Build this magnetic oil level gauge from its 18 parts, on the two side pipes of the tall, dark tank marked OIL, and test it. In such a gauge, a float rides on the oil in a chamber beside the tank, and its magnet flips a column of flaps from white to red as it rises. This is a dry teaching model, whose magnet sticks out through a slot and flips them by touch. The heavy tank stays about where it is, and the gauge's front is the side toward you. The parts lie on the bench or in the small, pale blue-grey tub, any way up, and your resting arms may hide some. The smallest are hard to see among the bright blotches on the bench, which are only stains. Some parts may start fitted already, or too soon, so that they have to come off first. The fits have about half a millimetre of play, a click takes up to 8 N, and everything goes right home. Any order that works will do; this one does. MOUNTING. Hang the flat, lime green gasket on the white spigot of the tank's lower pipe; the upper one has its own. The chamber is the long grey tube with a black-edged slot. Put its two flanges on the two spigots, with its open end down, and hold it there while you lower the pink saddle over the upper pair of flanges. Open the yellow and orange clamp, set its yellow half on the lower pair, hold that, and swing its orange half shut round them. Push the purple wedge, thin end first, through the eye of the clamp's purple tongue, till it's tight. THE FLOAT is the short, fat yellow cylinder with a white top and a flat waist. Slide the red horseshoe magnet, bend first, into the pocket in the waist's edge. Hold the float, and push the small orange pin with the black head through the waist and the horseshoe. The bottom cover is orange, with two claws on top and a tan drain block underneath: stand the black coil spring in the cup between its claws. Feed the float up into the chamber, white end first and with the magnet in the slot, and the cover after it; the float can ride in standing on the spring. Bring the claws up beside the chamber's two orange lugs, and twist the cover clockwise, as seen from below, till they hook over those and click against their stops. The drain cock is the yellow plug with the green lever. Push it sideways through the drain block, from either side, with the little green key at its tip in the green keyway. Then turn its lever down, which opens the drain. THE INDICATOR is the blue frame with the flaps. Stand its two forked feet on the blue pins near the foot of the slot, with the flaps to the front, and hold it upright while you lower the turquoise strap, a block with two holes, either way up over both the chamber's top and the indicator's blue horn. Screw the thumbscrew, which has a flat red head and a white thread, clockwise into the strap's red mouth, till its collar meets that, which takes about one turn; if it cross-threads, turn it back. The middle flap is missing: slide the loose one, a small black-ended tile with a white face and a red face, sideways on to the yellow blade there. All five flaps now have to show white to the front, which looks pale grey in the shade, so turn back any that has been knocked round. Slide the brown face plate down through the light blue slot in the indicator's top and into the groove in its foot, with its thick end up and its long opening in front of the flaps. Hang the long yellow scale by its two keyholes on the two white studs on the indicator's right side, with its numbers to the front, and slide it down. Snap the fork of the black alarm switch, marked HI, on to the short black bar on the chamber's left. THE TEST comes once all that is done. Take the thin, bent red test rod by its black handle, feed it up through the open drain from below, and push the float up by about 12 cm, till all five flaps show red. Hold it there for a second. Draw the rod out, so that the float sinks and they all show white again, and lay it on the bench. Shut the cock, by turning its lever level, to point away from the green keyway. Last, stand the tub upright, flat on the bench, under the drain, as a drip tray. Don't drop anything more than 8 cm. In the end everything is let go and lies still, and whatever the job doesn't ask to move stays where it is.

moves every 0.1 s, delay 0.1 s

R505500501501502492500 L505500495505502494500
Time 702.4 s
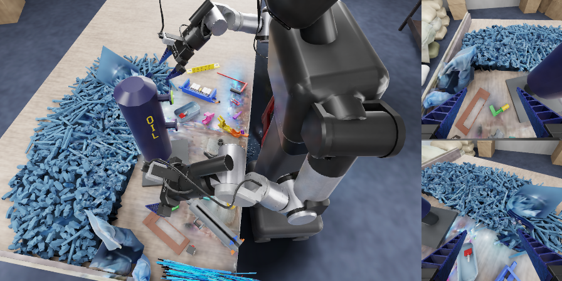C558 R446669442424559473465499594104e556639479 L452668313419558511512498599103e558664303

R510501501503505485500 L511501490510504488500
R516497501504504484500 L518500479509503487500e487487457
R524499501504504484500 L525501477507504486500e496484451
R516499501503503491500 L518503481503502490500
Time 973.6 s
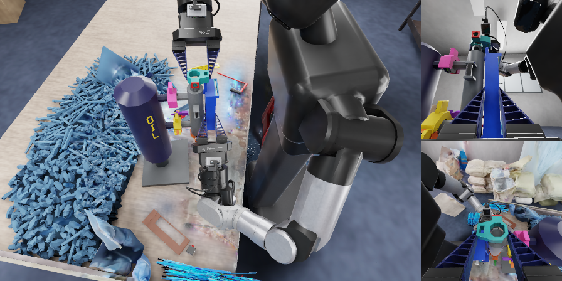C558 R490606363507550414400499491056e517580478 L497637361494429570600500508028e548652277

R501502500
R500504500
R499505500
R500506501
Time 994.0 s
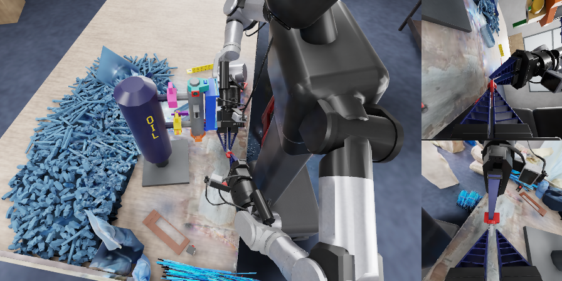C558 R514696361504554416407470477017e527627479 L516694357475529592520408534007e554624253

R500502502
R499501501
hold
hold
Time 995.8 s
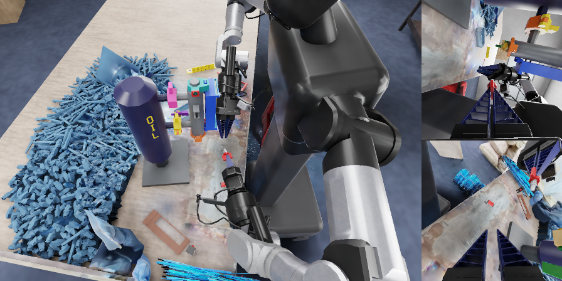C558 R511691373499563422430444456021e527613485 L511671344477520595475404515006e551604248

R497498505502494510500 L490463496505500491494
R498498503502496507500 L494475498504500494494
R497499503502496506500 L493475499504500494494
R495498503502495509500 L492469498504500491494
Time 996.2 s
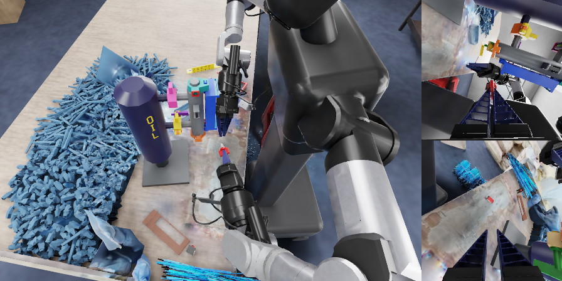C558 R509690375496565424441437449021e526610485 L508659342479517596463408508007e552595247

R494499505503495510500 L489463497505500492494
R497499503502496506500e495492499 L493475499504500494494
R496499503501496507500e494491499 L493475499503501494494
R495499504502495509500 L491468499504501491494
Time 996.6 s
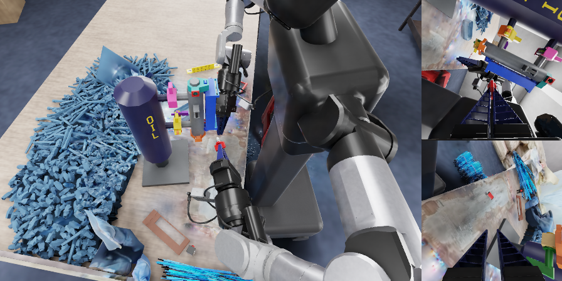C558 R507690376492566426453432444021e526609485 L504647340480515597453412504007e552589248

R496500504503495509500 L488464498505501491494
R497499502502496507500 L492476500504500494494
R497499502502496507500 L491477499503500494494
R495500503502495509500 L489470499504501490494
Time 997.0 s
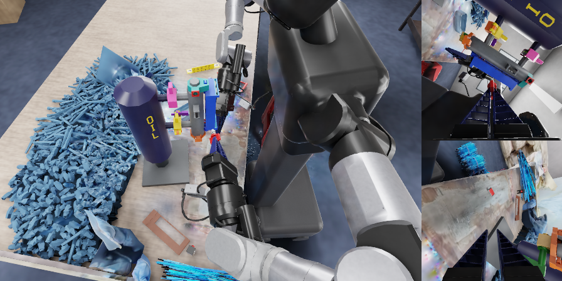C558 R505690377490568427464429439021e525607485 L500637340482512598445416500007e553585248

R494500504502494510500 L486464499505502490494
R496500503502496506500e495493499 L490477500503501493494
R496500503503496507500e494493498 L489477501503501492494
R495499503503494511500 L487472502505501488494
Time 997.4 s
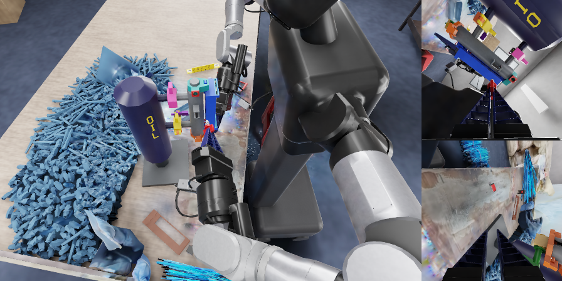C558 R503690379486569429476428435021e525606485 L496626339485509598434425497007e552583249

R496500503503495510500 L487472503505502490494
R495501503503494510500 L490478505505502488494
R495500502503493511500 L491482506505502488494
R496500503502495509500 L493485506504502490494
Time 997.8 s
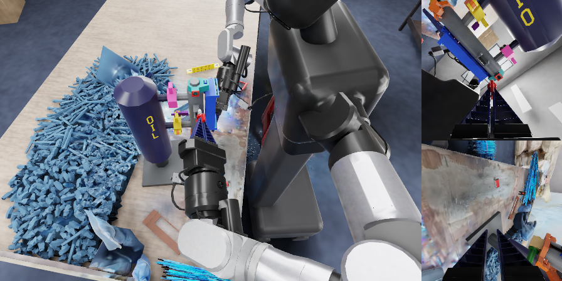C558 R500690380481569430497429430021e525606485 L491615341489503599421439493007e550583249

R498500502501498505500e495495498 L495490504502501494494
R498500501501497505500e493494497 L498495506502501495494
R499501501503495507500 L498497508502501495494
R499501501502496506500 L499497508502501496494
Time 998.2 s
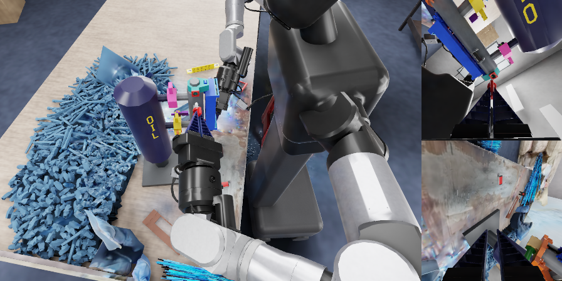C558 R499690381478569431505430429021e524605485 L489613343490502599417445493007e548585249

R499500500501497505500 L499497507502501496494
R499500500501497505500 L500498508501501496494
R499500500501498503500 L500498506
R498501501502495508500e497499498 L501498503
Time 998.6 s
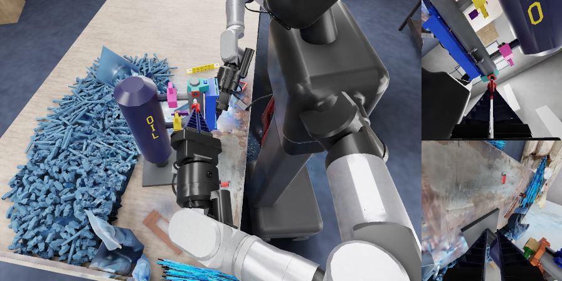C558 R498690381476568431514432428021e525605485 L488613345490501600415449492007e546586249

R496501501504492514500 L502499502
R498502501505491515500 L502499502
R500501500504491515500 L501499501
R501501501502495508500
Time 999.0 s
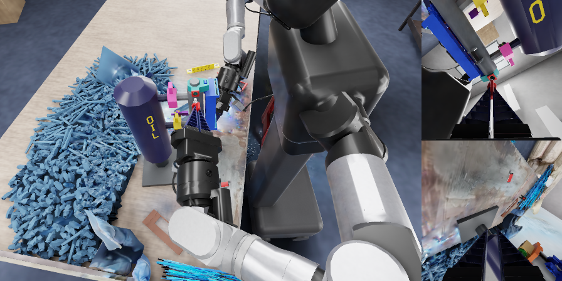C558 R496690381469566432537442427021e524606485 L489613346491501600414449492007e546586249

hold
hold
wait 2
L500500503
L500499505
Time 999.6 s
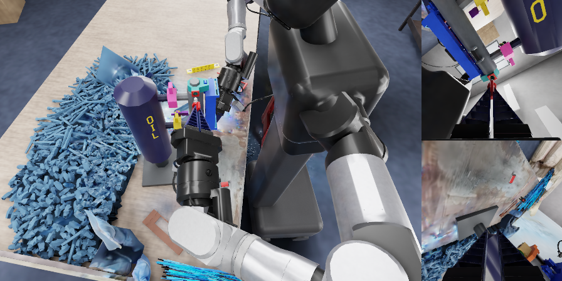C558 R497690382469566432539443427021e525607485 L489612346491501600414449492007e546586249

L500499506
L500499505
L501500505
L501500505
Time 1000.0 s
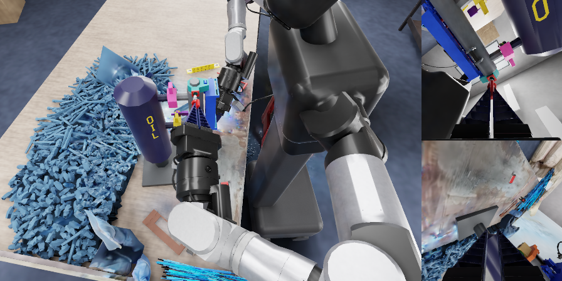C558 R497690382469566432539443427021e525607485 L489612348491501600414449493007e545587250

L500500505
L500500505
L500500505
L500499506
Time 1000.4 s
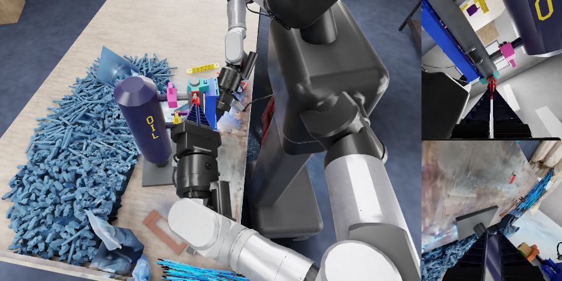C558 R497690382469566432539443427021e525607485 L488612350491501600414449492007e545587250

L500500507
L501500505
L501500504
L500500505
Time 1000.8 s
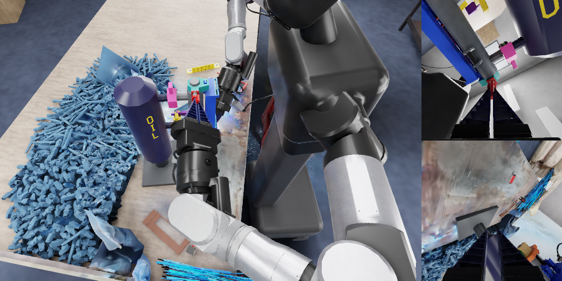C558 R497690382469566432539443427021e525607485 L488612351491501600414449493007e544588250

L500500504
L501500503
L501500502
hold
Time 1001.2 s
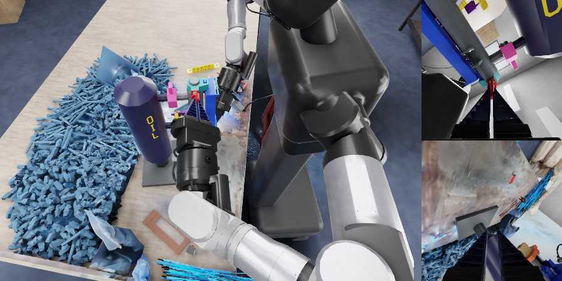C558 R497690382469566432539443427021e525607485 L488612353491501600414449493007e543588250

L500500500
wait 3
L500500500498500522494
L500500500497500544494
L499500499496501551494
L500500500500500500494
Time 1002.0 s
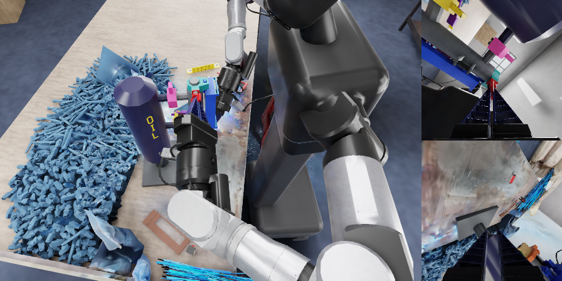C558 R497690382469566432539443427021e525607485 L488612353491501600450413496007e543589250

L500500500500500500493
L500500500499500514494
L500500500499500507494
hold
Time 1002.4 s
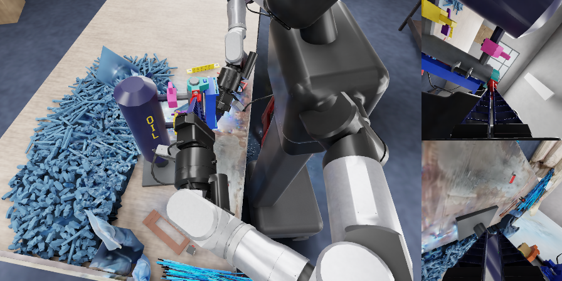C558 R497690382469566432539443427021e525607485 L488612353491501600449414496006e543589250

hold
L500500499502500483494
L500500499503500465494
L501500499503500458494
L501500499503499459494
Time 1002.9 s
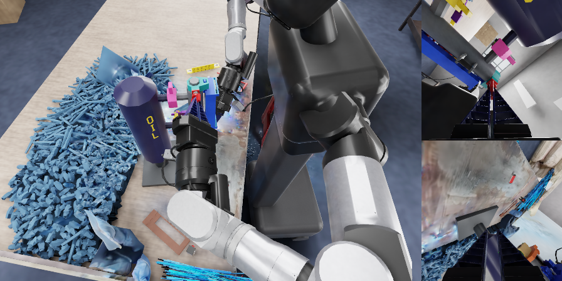C558 R497690382469566432539443427021e525607485 L488612353491501600418443493006e543589250

L501500498503499459494
L501500498504500458494
L500500498502500476494
L500500497500500495494
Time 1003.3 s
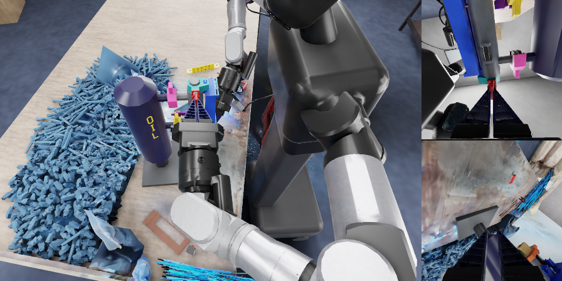C558 R497690382469566432539443427021e525607485 L488612352491501600401491491006e544587250

L500500497
L500500498
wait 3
L499500501
L499500503
L499500504
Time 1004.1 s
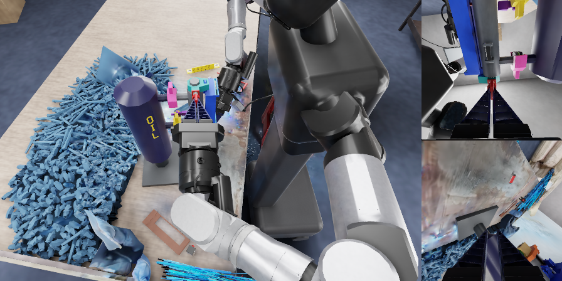C558 R497690382469566432539443427021e525607485 L488612352491501600401491491006e544587250

L499500505499500512494
L499499504498500524494
L500500502498500528494
L500500501498500528494
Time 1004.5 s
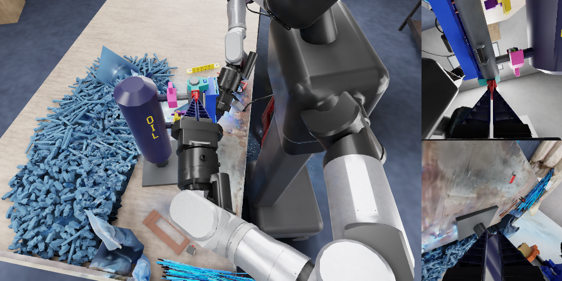C558 R497690382469566432539443427021e525607485 L488612353491501600407464492006e543588250

L500500500498501528494
L500500499498501528494
L500499499498501528494
L500499500498500528494
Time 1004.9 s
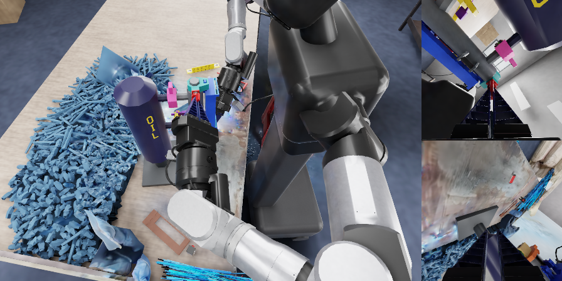C558 R497690382469566432539443427021e525607485 L488612353491501600426433494006e543589250

L500499501498500528494
L500500501498501527494
L500500501498501528494
L500500500498500528494
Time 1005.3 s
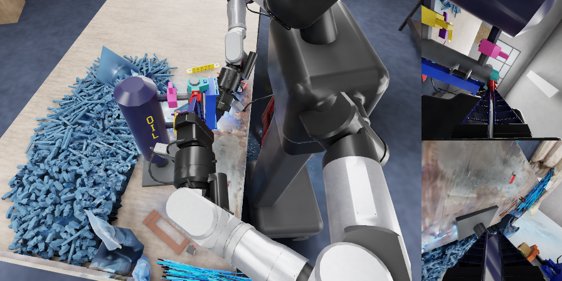C558 R497690382469566432539443427021e525607485 L488612353491501600464407498006e543590250

L500500500498500528494
L501500501498500528494
L501501503498501528494
L501501504498501528494
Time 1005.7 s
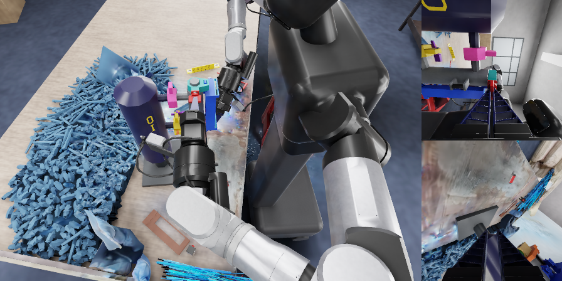C558 R497690382469566432539443427021e525607485 L487612353491500600500400500006e544590250

L501501503497501537494
L502501502496501546494
L502500501496501549494
L502501500496501548494
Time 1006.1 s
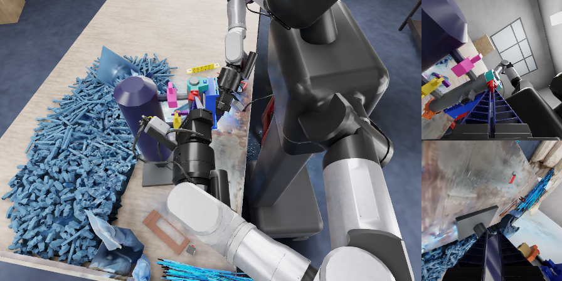C558 R497690382469566432539443427021e525607485 L487612354492501600557418505006e544591249

L502501500496500548494
L501501501496500549494
L501501501496501549494
L501501501496501548494
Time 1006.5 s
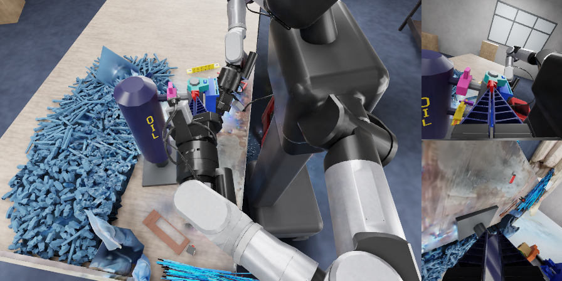C558 R497690382469566432539443427021e525607485 L488611354492501600599488508006e547594248

L500501501496500548494
L500501501497500549494e508519498
L500502500496500549494e508524499
L500501500496500548494
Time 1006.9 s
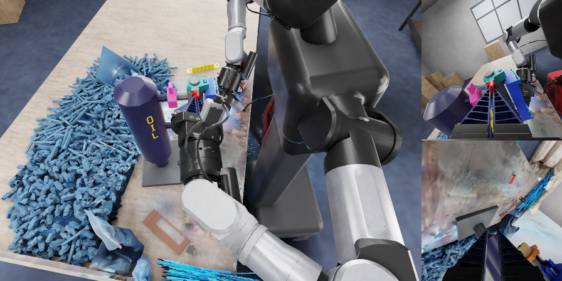C558 R497690382469566432539443427021e525607485 L488611354492501600587550506006e549599248

L500501500496500549494
L499501500497500549494
L499501501497500549494
L499500500497500548494
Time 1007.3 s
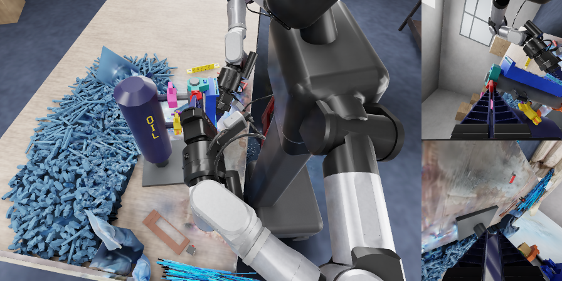C558 R497690382469566432539443427021e525607485 L488612355492502600521598500006e552612249

L499500500496500549494
L499500500496500549494
L499501500498500528494
L500500500500500500493
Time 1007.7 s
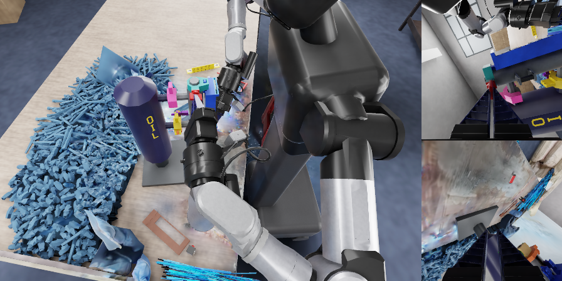C558 R497690382469566432539443427021e525607485 L488612355491501600462593495007e553622252

L500500500500500500493
L500500500500500504493
hold
hold
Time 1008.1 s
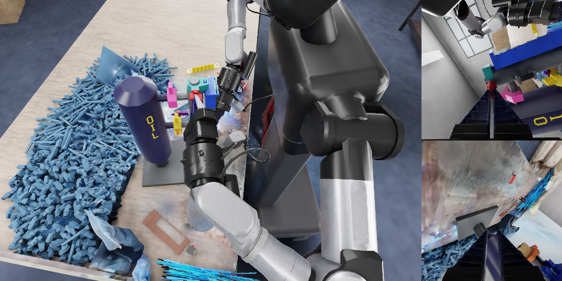C558 R497690382469566432539443427021e525607485 L488612355491501600463593496007e553622252

hold
L500500500500500495493
L499500500501500488493
L499500500501500491514
L499500500500499497510
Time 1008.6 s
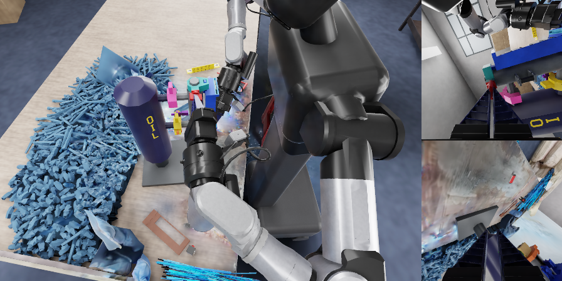C558 R497690382469566432539443427021e525607485 L488612355492501600471596496009e553621252

L499500500500499499507
hold
hold
hold
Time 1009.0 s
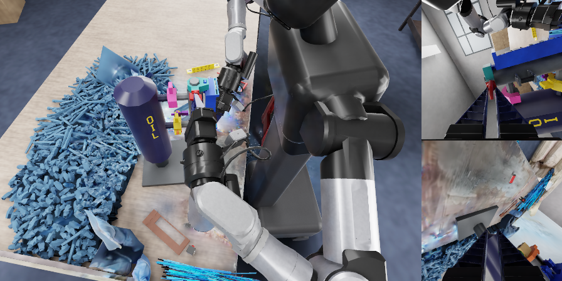C558 R497690382469566432539443427021e525607485 L488612355491502600472596496016e553621251

hold
hold
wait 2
L501499488
L502499477
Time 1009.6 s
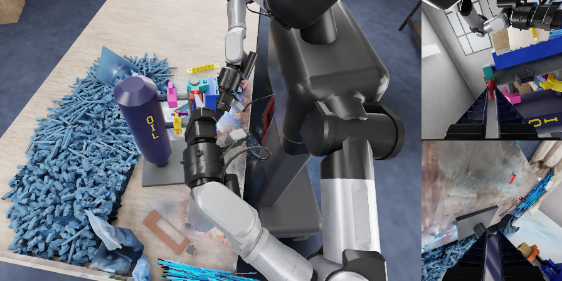C558 R497690382469566432539443427021e525607485 L489611354492501600473596497016e554619251

L499504478494502497517
L499506485488504492517
L498509489485505491510
L498513491484505491500
